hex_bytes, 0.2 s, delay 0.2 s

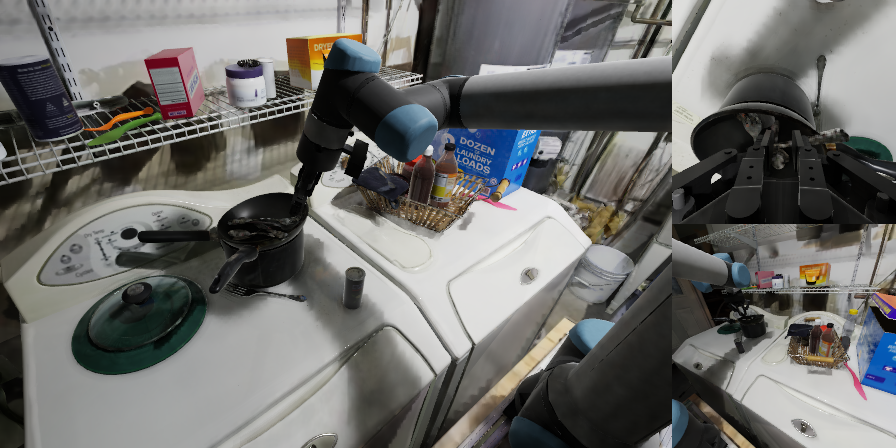R -65 360 560, -33 94 10, -17 4 -98, 19. Camera 561, 1 59 81, 100 -2 0

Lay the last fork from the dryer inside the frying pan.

88C8C19C78187A5818C60
